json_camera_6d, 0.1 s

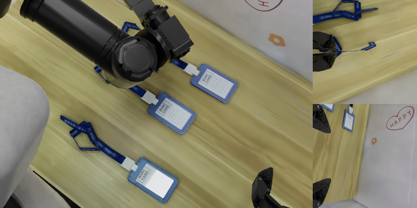R 260 135 724, 29 -52 80, 93 36 -11, 92. L -4 -141 948, -10 -7 99, 81 -58 4, 2. Camera 946, 0 -30 -95
{"right": {"position": [0.260, 0.135, 0.724], "rotation": [0.232, -0.777, -0.586, 0.927, 0.358, -0.108], "gripper": 0.092}, "left": {"position": [-0.004, -0.141, 0.948], "rotation": [-0.573, -0.811, -0.120, 0.813, -0.581, 0.042], "gripper": 0.002}}

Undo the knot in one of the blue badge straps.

{"right": {"position": [0.260, 0.135, 0.724], "rotation": [0.232, -0.777, -0.586, 0.927, 0.358, -0.108], "gripper": 0.092}, "left": {"position": [0.010, -0.124, 0.967], "rotation": [-0.573, -0.813, -0.104, 0.812, -0.581, 0.065], "gripper": 0.000}}
